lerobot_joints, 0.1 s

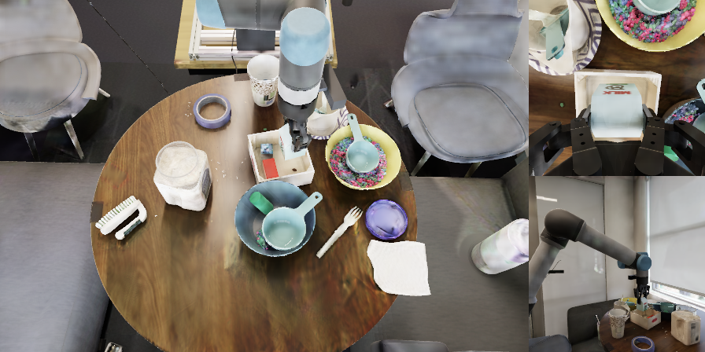R joints -183 -62 88 -116 -90 -109, 660 97 127, 0 1 -100, 96 27 0, 48. Camera 1110 33 815, -45 0 -89, -1 100 1
{"j1.pos": -183.4, "j2.pos": -62.1, "j3.pos": 87.8, "j4.pos": -115.9, "j5.pos": -89.7, "j6.pos": -108.9, "grip.pos": 57}

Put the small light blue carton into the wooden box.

{"j1.pos": -183.4, "j2.pos": -59.9, "j3.pos": 89.8, "j4.pos": -119.9, "j5.pos": -89.7, "j6.pos": -108.9, "grip.pos": 9}
